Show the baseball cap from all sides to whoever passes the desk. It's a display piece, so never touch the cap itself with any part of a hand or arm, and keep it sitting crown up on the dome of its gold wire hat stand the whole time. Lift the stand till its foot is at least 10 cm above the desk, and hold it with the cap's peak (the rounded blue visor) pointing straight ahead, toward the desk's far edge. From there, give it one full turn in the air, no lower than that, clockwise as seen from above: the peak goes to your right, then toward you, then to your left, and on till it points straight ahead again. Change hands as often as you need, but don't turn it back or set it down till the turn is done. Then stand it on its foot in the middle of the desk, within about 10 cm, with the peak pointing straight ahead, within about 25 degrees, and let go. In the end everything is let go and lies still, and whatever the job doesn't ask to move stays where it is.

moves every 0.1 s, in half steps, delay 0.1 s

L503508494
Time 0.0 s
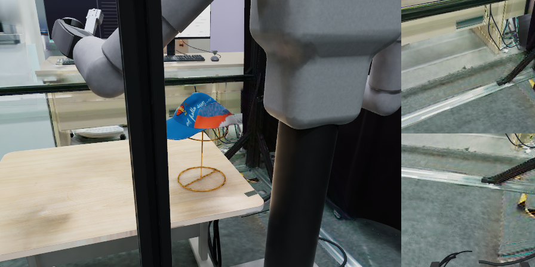C522 R570592577465558573590500544070e621552453 L420558529508557582600499491070e458530405

L506518489504500501500
L510540475508498499500
L515558464508498497500
L524580447513498496500
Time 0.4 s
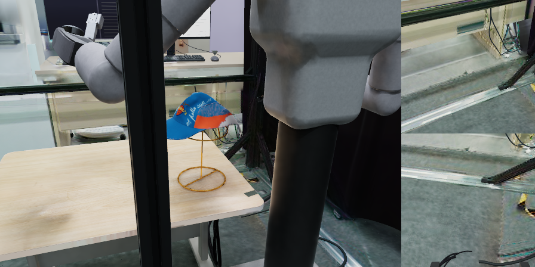C522 R570592577465558573590500544070e621552453 L422564525508553585600500491070e462533400

L528590435517496496500
L533610416515494496500
L536612408517494496500
L537612402517494496500
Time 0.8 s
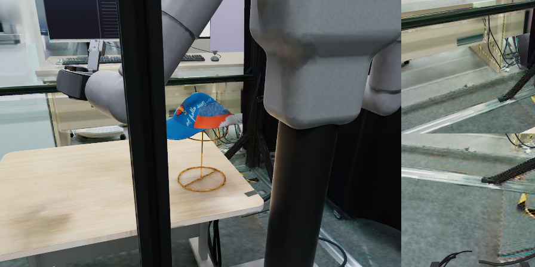C522 R570592577465558573590500544070e621552453 L428581512506539592600501493070e473540388

L539606399517492496500
L543590401515492496500
L546582404515492496500
L548566410515492496500
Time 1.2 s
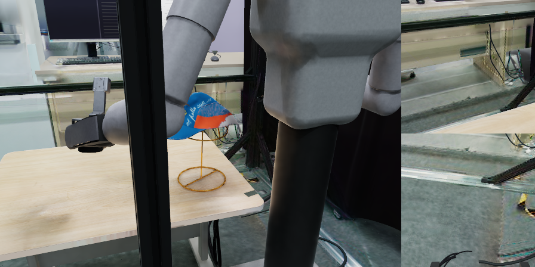C522 R570592577465558573590500544070e621552453 L436598493502526597600501498070e486543379

L551562412511492496500
L556548419510492497500
L562542424508492499500
L571534430506492499500
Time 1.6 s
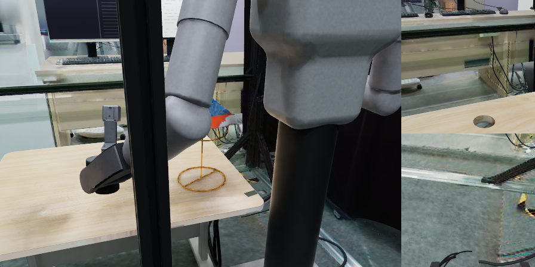C522 R570592577465558573590500544070e621552453 L446607477497517598600500503070e497544374

L575528432506492499500
L584520439506490499500
L589516446504490499500
L601508456504490499500
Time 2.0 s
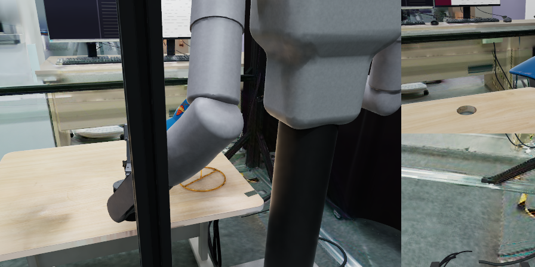C522 R570592577465558573590500544070e621552453 L462611465490512599600501510070e510543369

L609504461502490498500
L619502471502490498500
L621500477502490498500e570472478
L613498486500490498500e557472482
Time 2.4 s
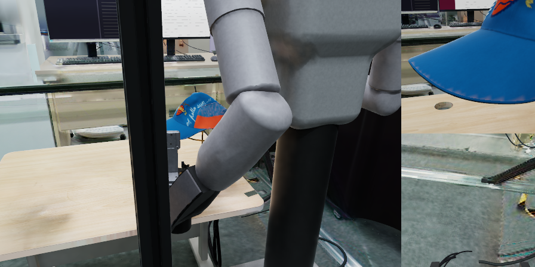C522 R570592577465558573590500544070e621552453 L485611460483510598598501517070e526539365

L610498492500494498500
L591496497501494496500
L573498501501494496500
L546498501e509492495
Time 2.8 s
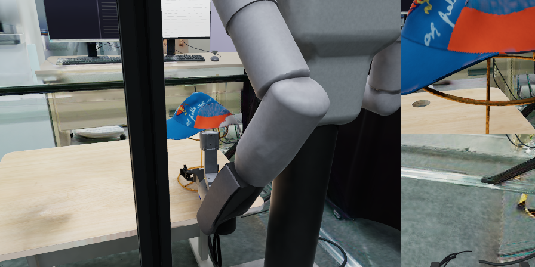C522 R570592577465558573590500544070e621552453 L503611459479510597598500521070e535535364

L532500501500496500500e490496488
L520500499
L510502497
hold
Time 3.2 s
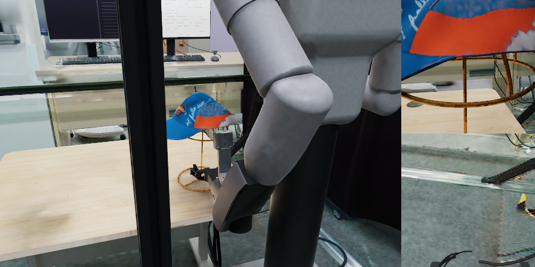C522 R570592577465558573590500544070e621552453 L507611459478510597597500522070e536534364

hold
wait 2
L496500512
L493502523
L485502544500496500500
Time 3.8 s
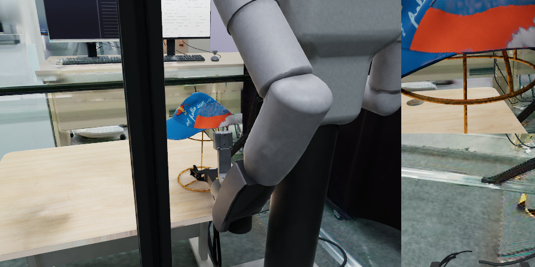C522 R570592577465558573590500544070e621552453 L507611461478511597597500522070e535535364

L481502560e468524513
L480498568502496500472e458526514
L486498569502500500472
L490496555502500500461
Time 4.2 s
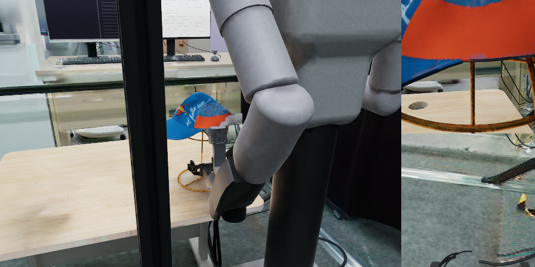C522 R570592577465558573590500544070e621552453 L503612473475511596597500525046e530539367

L488496539502498500475e466516511
L495498521502498500464e460510500
L504500513500504500475
L503500505500502498489
